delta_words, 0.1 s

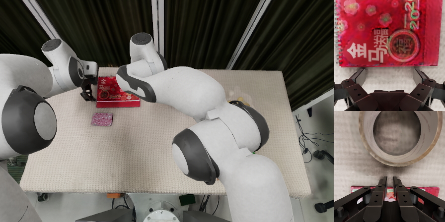R -80 858 490, -5 100 -1, 8 -1 -100, 12. L -315 870 465, 15 99 -1, 7 -2 -100, 85. Camera 878, 4 92 39, 100 -5 0

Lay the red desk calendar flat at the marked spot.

R near 1 tipaway 0 open 1 L left 2 down 10 away 4 tipaway 1 open 1
